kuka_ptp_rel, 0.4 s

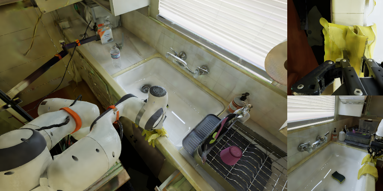R joints -134 58 96 -153 -72 118 106, 337 -199 214, 3 -1 -100, 100 2 3, 21. Camera 60 -463 1006, 36 50 -79, 81 -59 0

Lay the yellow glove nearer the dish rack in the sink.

PTP_REL {A1 -0.46, A2 0.12, A3 0.19, A4 -0.30, A5 -0.19, A6 0.18, A7 0.08}
GRIP(0.0)
